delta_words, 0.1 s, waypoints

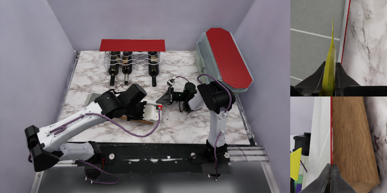R 78 780 409, -99 4 10, 6 98 20, 2. L -24 665 275, 51 84 17, -9 24 -97, 7. Camera 852, 0 87 49, 100 0 0

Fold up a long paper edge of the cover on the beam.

R right 0 tipaway 0 close 2 L left 46 up 3 away 7 tipnear 3 ccw 4 tipright 1 close 7
